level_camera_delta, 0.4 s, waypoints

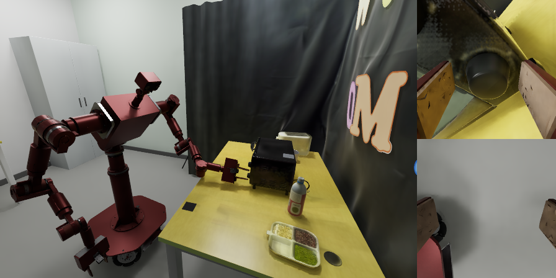R -582 960 663, 10 99 -6, -45 -1 -89, 74. L 228 567 937, 97 13 -21, -23 75 -62, 47. Base. Camera 641, 0 34 94, 100 0 0

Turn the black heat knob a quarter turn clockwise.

R500500500 L482463509494510492506 B500500500
